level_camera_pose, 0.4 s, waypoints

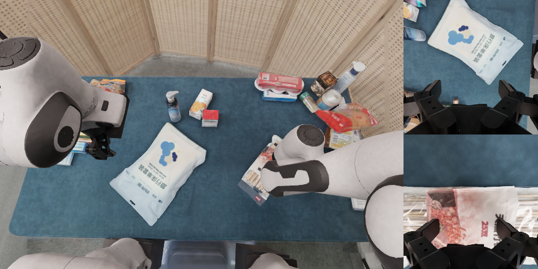R 280 853 213, 0 100 0, -64 0 -77, 85. L -238 545 217, 3 100 3, -9 3 -100, 85. Camera 871, -1 92 38, 100 1 0
R570713303500600500436500423085 L441636304503600503491503400085

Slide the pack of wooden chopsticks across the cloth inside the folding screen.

R572714303500600499436499423085
